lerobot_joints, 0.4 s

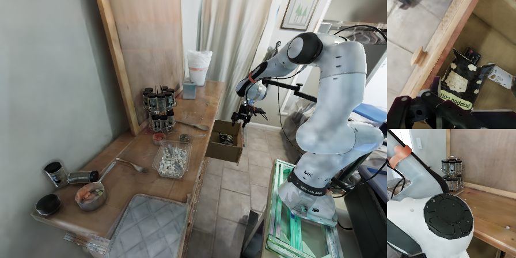R joints -57 31 5 -115 14 133 -19, 374 -414 230, 7 29 -95, 68 69 26, 88. Camera 238 599 817, 37 -75 -55, -88 -47 6
{"j1.pos": -57.2, "j2.pos": 30.5, "j3.pos": 4.8, "j4.pos": -114.5, "j5.pos": 14.1, "j6.pos": 133.2, "j7.pos": -18.7, "grip.pos": 100}

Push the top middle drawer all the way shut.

{"j1.pos": -73.7, "j2.pos": 23.0, "j3.pos": 13.2, "j4.pos": -131.0, "j5.pos": 32.4, "j6.pos": 140.4, "j7.pos": -57.4, "grip.pos": 100}
